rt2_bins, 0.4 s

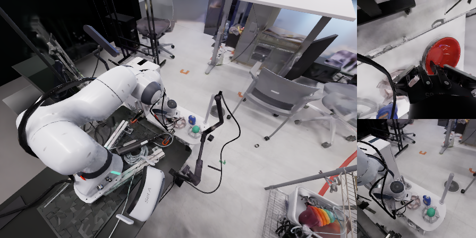R 559 118 24, 10 30 -95, 30 90 31, 30. Camera 73 -372 1035, 45 33 -83, 60 -80 1

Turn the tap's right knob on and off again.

0 137 118 163 130 130 106 168
